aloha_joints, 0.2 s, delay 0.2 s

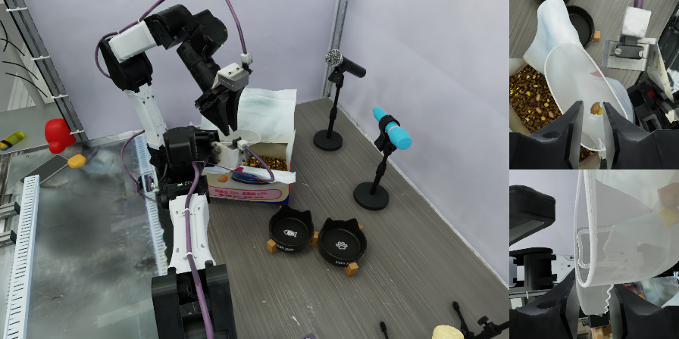R joints 81 71 55 5 20 85, 84 117 315, 46 87 -19, 4 -23 -97, 27. L joints -55 77 105 -72 5 5, 163 53 362, 34 -64 -69, -88 -47 1, 17. Camera 8 -529 843, 24 65 -72, 94 -34 0
[-0.964, 1.343, 1.840, -1.261, 0.082, 0.080, 0.20, 1.421, 1.247, 0.955, 0.090, 0.344, 1.486, 0.31]

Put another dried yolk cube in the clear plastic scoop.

[-0.750, 1.311, 1.901, -1.362, 0.232, 0.222, 0.20, 1.421, 1.247, 0.955, 0.090, 0.344, 1.486, 0.00]
